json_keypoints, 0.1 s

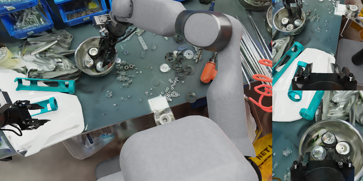R 545 20 61, -17 44 -88, 99 9 -14, 43. L 356 256 187, 10 -46 -88, -97 -23 1, 49. Camera 59 27 1076, 30 -10 -95, -31 -95 0
{"right": {"points": [564.8, -32.3, 166.9, 513.7, 17.6, 65.4, 576.1, 23.0, 56.4]}, "left": {"points": [344.2, 310.9, 292.9, 322.9, 248.0, 187.2, 390.0, 263.8, 186.7]}}

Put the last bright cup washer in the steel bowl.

{"right": {"points": [564.7, -33.1, 184.5, 513.4, 16.8, 83.0, 576.2, 22.2, 74.0]}, "left": {"points": [344.1, 311.0, 292.8, 322.3, 247.8, 187.2, 390.5, 263.9, 186.7]}}
